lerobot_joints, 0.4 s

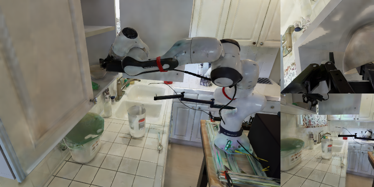R joints -113 -37 101 -92 10 139 58, 768 -7 536, 57 -47 -68, 77 59 24, 40. Camera 375 924 856, 17 -88 -44, -98 -19 0
{"j1.pos": -112.8, "j2.pos": -37.0, "j3.pos": 100.9, "j4.pos": -91.9, "j5.pos": 9.7, "j6.pos": 139.3, "j7.pos": 57.8, "grip.pos": 45}

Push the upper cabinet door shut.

{"j1.pos": -112.5, "j2.pos": -36.7, "j3.pos": 100.6, "j4.pos": -91.7, "j5.pos": 9.7, "j6.pos": 139.0, "j7.pos": 57.7, "grip.pos": 45}
